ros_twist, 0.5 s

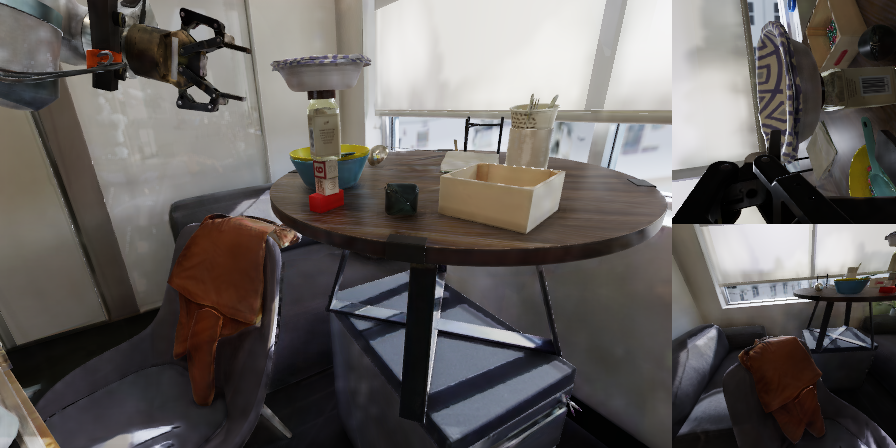R 450 -165 226, 55 -79 -26, -15 22 -96, 66. Camera 73 -610 186, 75 56 -36, 58 -81 -5

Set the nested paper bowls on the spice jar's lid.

finished: true
